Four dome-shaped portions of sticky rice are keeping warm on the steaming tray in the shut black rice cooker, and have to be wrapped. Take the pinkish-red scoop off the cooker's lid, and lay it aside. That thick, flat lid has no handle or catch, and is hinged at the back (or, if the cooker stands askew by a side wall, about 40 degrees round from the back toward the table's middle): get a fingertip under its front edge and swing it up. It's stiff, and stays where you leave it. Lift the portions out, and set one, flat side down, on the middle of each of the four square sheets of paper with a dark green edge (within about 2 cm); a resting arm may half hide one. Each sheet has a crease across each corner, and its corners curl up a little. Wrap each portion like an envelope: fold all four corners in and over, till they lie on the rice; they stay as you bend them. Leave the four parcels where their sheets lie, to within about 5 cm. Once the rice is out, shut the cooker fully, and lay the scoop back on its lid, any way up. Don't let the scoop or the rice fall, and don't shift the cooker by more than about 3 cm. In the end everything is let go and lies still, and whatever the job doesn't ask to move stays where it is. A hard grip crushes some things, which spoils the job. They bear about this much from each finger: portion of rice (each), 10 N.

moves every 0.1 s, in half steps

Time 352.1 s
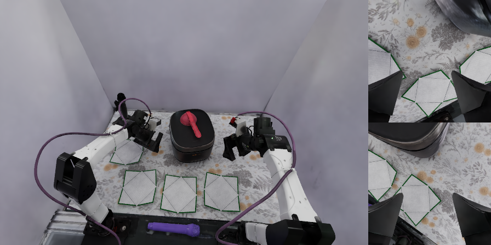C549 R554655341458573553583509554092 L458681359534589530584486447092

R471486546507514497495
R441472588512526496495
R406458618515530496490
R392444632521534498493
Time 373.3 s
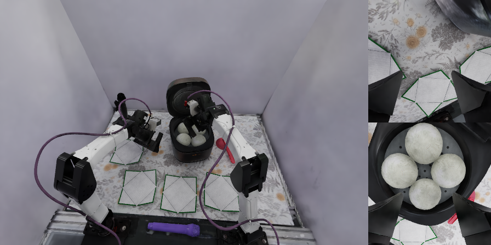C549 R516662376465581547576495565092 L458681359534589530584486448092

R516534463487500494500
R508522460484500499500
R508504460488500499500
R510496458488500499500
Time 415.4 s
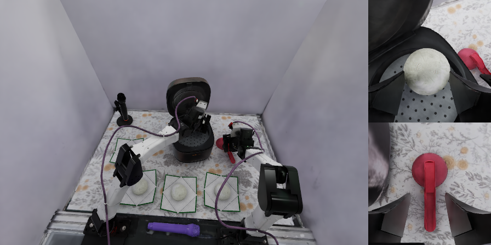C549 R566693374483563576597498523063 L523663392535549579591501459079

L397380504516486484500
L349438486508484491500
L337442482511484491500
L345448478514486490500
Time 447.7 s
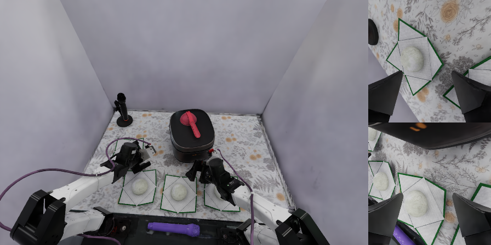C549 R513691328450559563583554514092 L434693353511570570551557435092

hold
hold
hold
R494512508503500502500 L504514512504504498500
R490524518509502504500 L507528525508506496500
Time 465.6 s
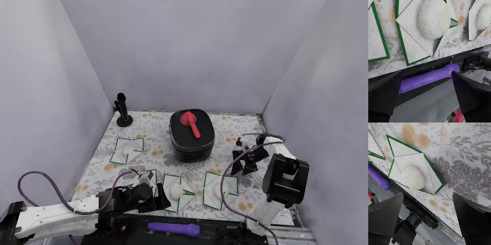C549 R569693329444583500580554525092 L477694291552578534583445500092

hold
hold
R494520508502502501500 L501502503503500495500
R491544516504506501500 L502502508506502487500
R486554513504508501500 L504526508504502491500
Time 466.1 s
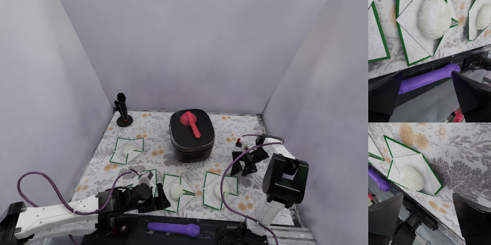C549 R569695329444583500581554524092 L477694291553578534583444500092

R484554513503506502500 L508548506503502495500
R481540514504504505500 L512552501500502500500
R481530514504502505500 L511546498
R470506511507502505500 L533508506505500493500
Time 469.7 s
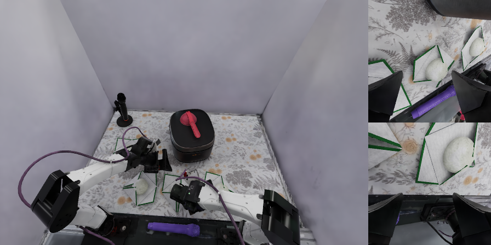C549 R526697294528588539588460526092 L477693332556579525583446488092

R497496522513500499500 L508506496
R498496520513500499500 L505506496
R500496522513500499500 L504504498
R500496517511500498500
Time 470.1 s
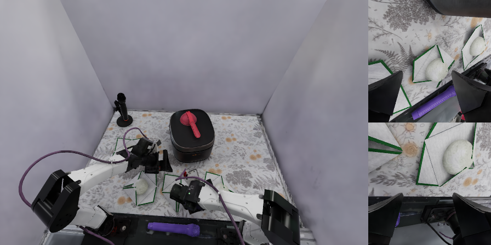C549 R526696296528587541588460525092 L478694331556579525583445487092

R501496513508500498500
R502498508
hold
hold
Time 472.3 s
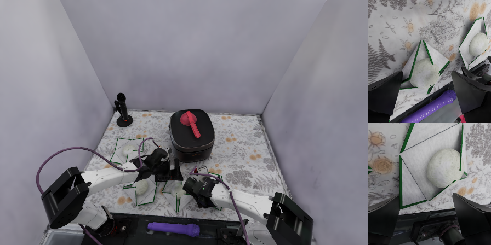C549 R538702303529585543589459521092 L492698321555579526583447486092

R553446539499486497500 L568440465510494482500
R550464551502486504500 L546490476504494491500
R543486557506486509500 L529526486501494496500
R531512543503486507500 L509540494499494502500
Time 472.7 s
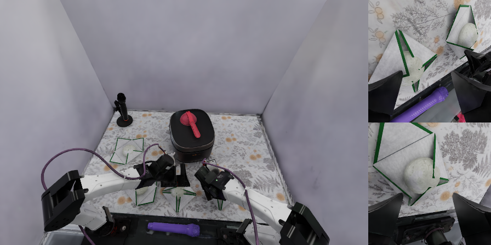C549 R549698310530585544589458518092 L500697314559577525581444484092

R518530530501488506500 L493548495495494507500
R504534512495488504500 L491536499497494508500
R498538499492490502500 L488536499497496508500
R495530497492492502500 L456500496492498519500
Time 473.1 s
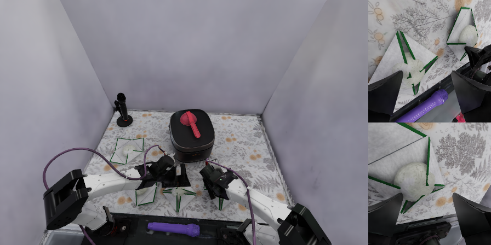C549 R552701312530585544588458521092 L500697315559576526580442485092

R496528495492494502500 L423462495488502528500
R497478483498504499500 L379454531488496552500
R499426473503512495500 L347446569494492571500
R478416514530536492500 L345436607504488578500
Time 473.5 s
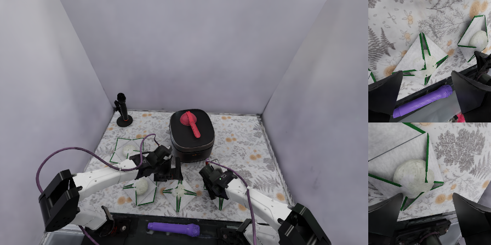C549 R552698310533584543588456519092 L488690323543586527590458491092

R456412567560558488500 L340446618508488583500
R449444598575570486500 L339464617506488587500
R453472603576576485500 L338466619506486587500
R458482592572568487500 L342468626508486583500
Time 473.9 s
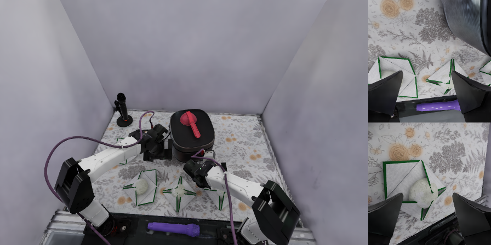C549 R544693324554567551583448480092 L470683345509593535600491499092

R457472587569560492500 L346468631511484583500
R458480571556544497500 L347482633512484581500
R463486557543532501500 L347492633511482583500
R478500528526518501500 L349504627509482582500
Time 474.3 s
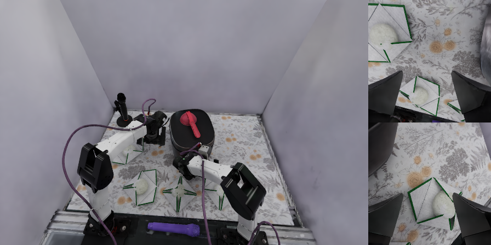C549 R537694335567554551574455450092 L453684368475588540597524508092

R486508513515508503500 L353508624510482580500
R494504501507502500500 L369508611509484572500
R496498499 L384502600508484562500
R497496498 L417494584511488544500
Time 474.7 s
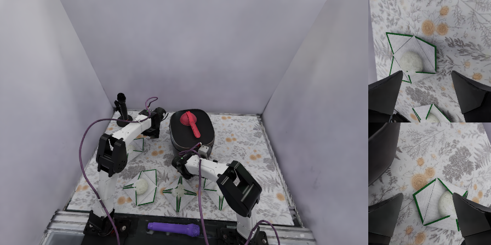C549 R537695336568553551573458445092 L438690387448576540585549517092

R497496498 L439492570513490531500
R497496498 L461498531506494519500
R497496498 L477506508500498510500
R498496499 L481500496500498507500
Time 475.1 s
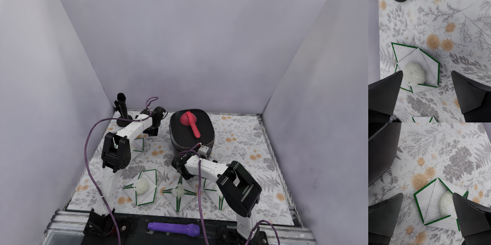C549 R536695336568553551573459446092 L434693392443572540582554520092

L480498494497498508500
L481490496500498507500
L484486499500498507500
L482486497500498507500
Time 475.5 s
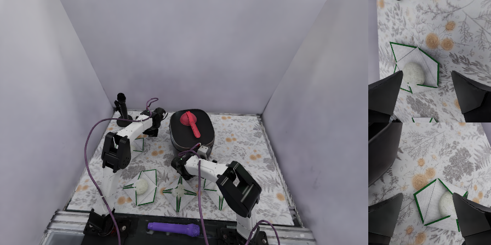C549 R536694336568552552573459446092 L434695392443572540582554519092

L482484497500498507500
L482486497500498507500
L484486499500498507500
L485488497
L490488498
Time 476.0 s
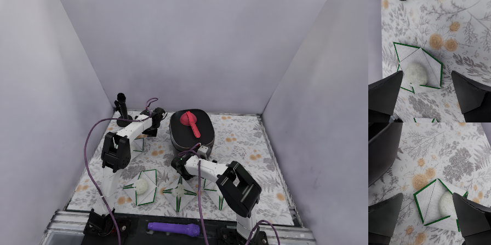C549 R536694336568552552573459446092 L432694392441570539580557520092

L496490499
L500492500
L503492502
L503494502
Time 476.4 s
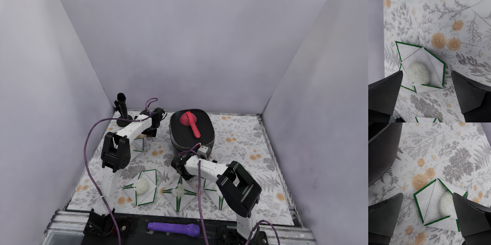C549 R536694336568552552573458446092 L432693391440570538579558519092

L505494503
L503496502
L503496502
L503496502
L503498502
L503498502
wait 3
R496524502502496501500 L500516510505500496500
R493546507503494502500 L497536518509500494500
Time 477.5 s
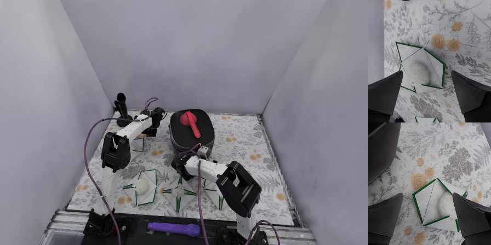C549 R537695336568551552573457446092 L432693392440570539580557520092

R494554505503492502500 L494552513505500496500
R492552509505494503500 L489564502
R492540509505494503500 L487552501
R494530508505496503500 L489544502
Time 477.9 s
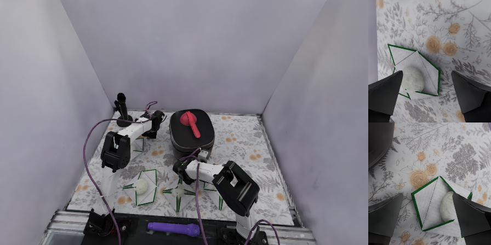C549 R538702334567552553574456449092 L431700392440569540580556521092

R503508502507498505500 L480512501503500495500
R511488498510498507500 L471484499507500493500
R521480488508500506500 L463480487505502493500
R525474481509500508500 L461474483503502492500
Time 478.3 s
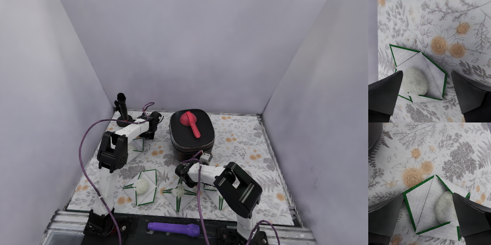C549 R542703331568551553574455450092 L426700391440569540580556522092

R528464471505502506500 L466468479503502492500
R533460460502504504500 L471470472500504493500
R534456451 L462472459501504496500
R538456439503504507500 L454468454503504495500
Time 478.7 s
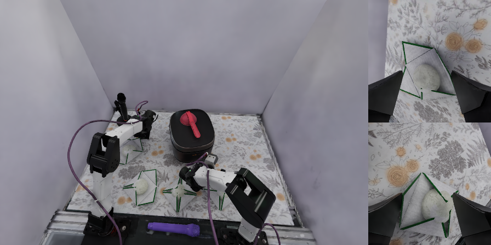C549 R546699327568551553574455449092 L422695388441569541580555523092

R536474435503504509500 L448484449503504495500
R534494433504504512500 L447500454505502493500
R517520454504504515500 L463530465502502494500
R505538472506504516500 L480550476498502496500
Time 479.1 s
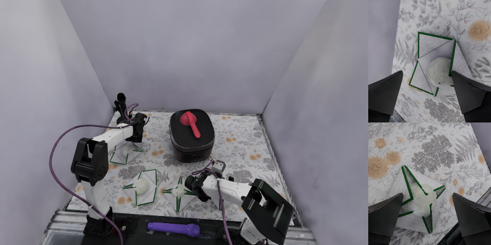C549 R553697316567550555574456450092 L412692378440568542580555525092

R500544483501506513500 L493560483493504495500
R496546488497506508500 L496564481490504498500
R494536491495506507500 L499552484491504496500
R495532489494504505500 L499542487492502497500
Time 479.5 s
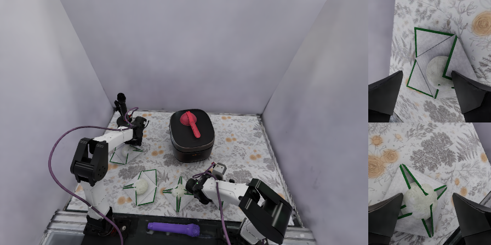C549 R554699316567548556574458448092 L411696377440569541580556523092

R496486485485506507500 L517494497495502489500
R497440483479506505500 L532450503496502485500
R437432476477504530500 L529430508519502455500
R375434474480500557500 L520424509542500429500
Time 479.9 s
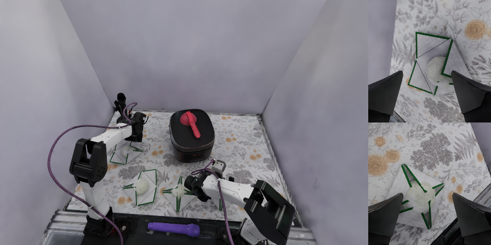C549 R549693316564554554576459450092 L414689378447572545584548524092

R321466471480494578500 L500450476553502413500
R293496466479490590500 L482466466559500405500
R287508464476490591500 L485488458557504403500
R280508467477490593500 L496496461556510405500
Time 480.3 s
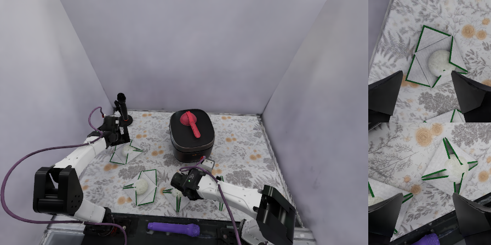C549 R523689312537576553590485459092 L405683368472574561593504537092

R271498468478488594500 L498500457554512408500
R269490469479486597500 L497494452553514413500
R266478469480486598500 L495496455548512424500
R262468471479484600500 L495498458544510433500
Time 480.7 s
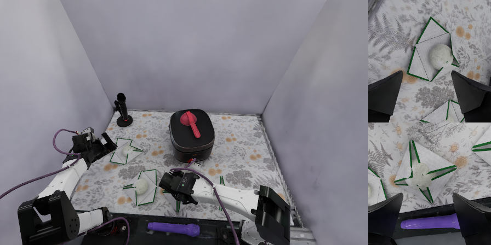C549 R497690307503588547593515466092 L397685357493566575584463540092

R265460471480484598500 L502508472535510449500
R269456469482482597500 L505518479526508462500
R294456471482484585500 L512534489512508476500
R316456474485486577500 L513548492502506487500
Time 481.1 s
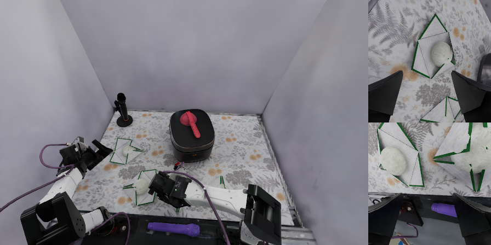C549 R475690303474588540586540469092 L394688352500560580576448539092

R363476480487490557500 L516540499498508492500
R400492482489492544500 L514534500498508492500
R441502491493496527500 L513524502500508493500
R469510496496498517500 L513516502502508494500
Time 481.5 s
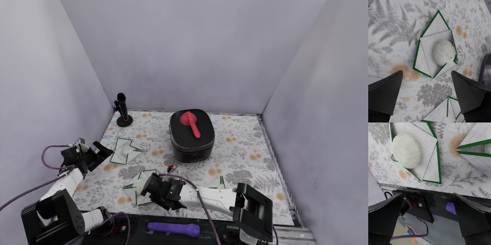C549 R463693301460584536580551469092 L394691351501562579575448540092

R478502497496498512500 L515516503502508494500
R475494497497498515500 L513516502502508494500
R470486498497498515500 L514516500502506494500
R470486498497498515500 L513510499502506494500
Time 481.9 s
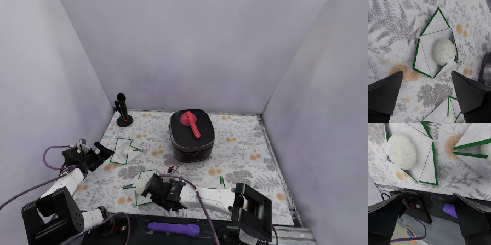C549 R464694301461585536581550469092 L395693351503562579575447539092

R470484498497498515500 L507502500
R470484498497498515500 L503498502
R472486498497498515500
R477488498498498510500
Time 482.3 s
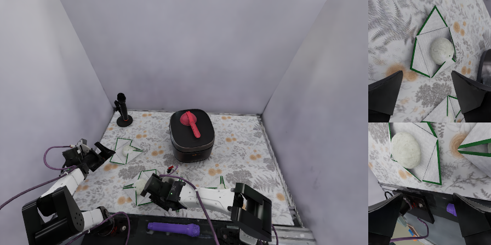C549 R462693301458583536579553469092 L396693352506560580575445536092

R484490499499498509500
R491494499
R496494499
hold
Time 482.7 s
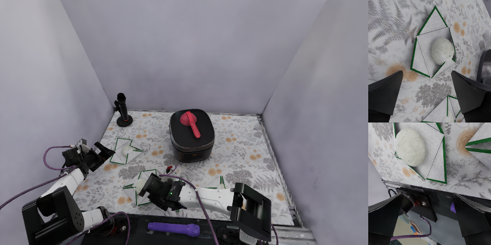C549 R460693300455582535577556469092 L396693352506560580575445536092

hold
hold
R496518509502500501500 L498516506502498504500
R491536520503498502500 L497530515507498507500
R494550523 L501544513505498506500
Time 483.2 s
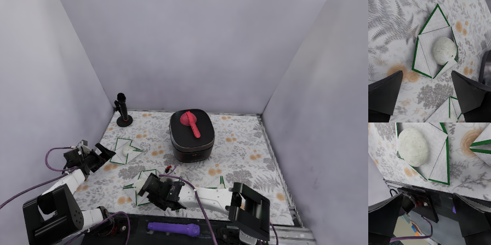C549 R458694301453581535576557470092 L396697351505561579575445537092

R504562519 L502544511503498507500
R513554514502498494500 L500530510504496505500
R513542509502496494500 L499520509502494504500
R496522512500496493500 L510508514502492504500
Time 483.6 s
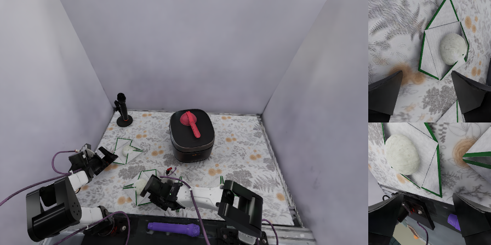C549 R459701302454582535577556469092 L397703351505561579575446537092

R485510519498496492500 L521496522502492504500
R474502523498498492500 L532488532503494502500
R469492527500498493500 L530484533502492501500
R479484527500496490500 L525470537502490501500
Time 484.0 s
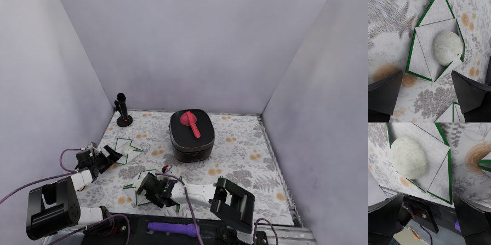C549 R454701305455583534578555469092 L403704354505562578576447538092

R489482529497496486500 L523456540499490502500
R478474543498496489500 L528442558502490501500
R462468554498498492500 L534438570503488502500
R448480561501498496500 L545446582510492502500
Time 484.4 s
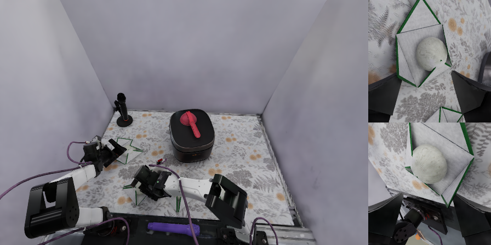C549 R448696311456583534578554469092 L408699360505562579576447537092

R442496562503498499500 L548458589516492501500
R457518548504496501500 L533500562510492500500
R471532536505498503500 L520522538507494500500
R490538518503498499500 L506524519504494501500
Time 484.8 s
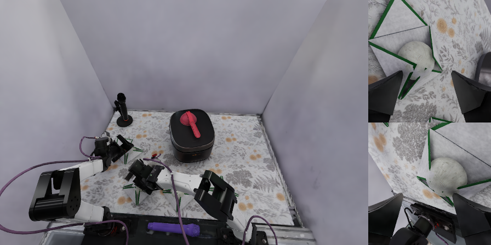C549 R439697318454582534577556469092 L416700368506561579577446535092

R499542512502498497500 L504526508500494500500
R505542511502498494500 L503522499
R509542508500498493500 L501522496494494501500
R519488501505496493500 L500486478490504500500
